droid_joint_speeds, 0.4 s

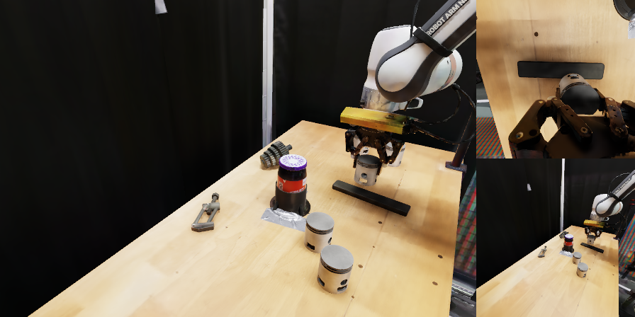R joints 1 21 -13 -126 12 145 71, 535 -120 74, -2 2 -100, 100 -5 -2, 58. Camera 412 612 475, 53 -69 -48, -80 -60 -3

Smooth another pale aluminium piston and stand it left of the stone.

[0.08, -0.29, -0.01, -0.46, -0.08, 0.18, 0.10, 0.80]
